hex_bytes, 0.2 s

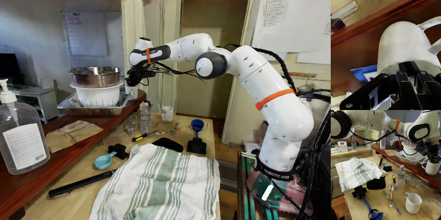R -223 282 1069, -31 91 27, -66 0 -76, 14. Camera 519, 1 38 93, 100 -4 0

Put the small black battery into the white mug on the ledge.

7EE8048097FE7F3809B31
